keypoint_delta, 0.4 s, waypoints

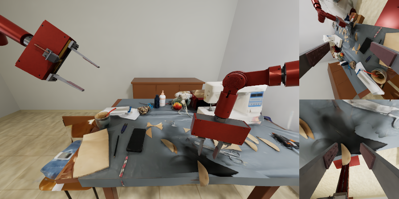R 238 369 303, -3 100 3, 96 3 -28, 50. L -222 66 367, 80 60 5, -55 77 -32, 94. Base. Camera 426, 0 39 92, 100 0 0

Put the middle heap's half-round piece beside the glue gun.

R472512464513502499501498491 L500500500500500500500500500 B500500500
